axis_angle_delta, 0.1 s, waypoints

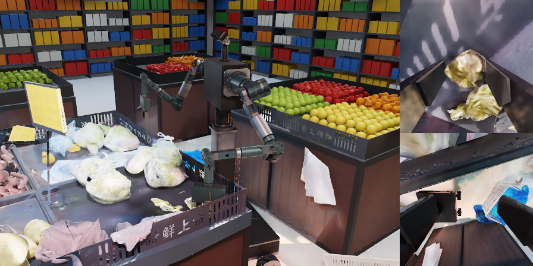R 477 -426 190, 2 -3 -100, 1 -100 3, 80. L 377 658 23, 0 0 -100, 86 -51 0, 50. Base. Camera 857 1996 950, -29 -89 -34, -95 31 0

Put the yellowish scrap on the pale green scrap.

right position: 0.0 -0.1 0.1; rotation: -0.18 0.83 -0.52 0.1
left position: 0.3 -0.7 2.4; rotation: 0.61 -0.05 0.79 0.6; gripper: 4.7
base: 0.0 0.0 0.0
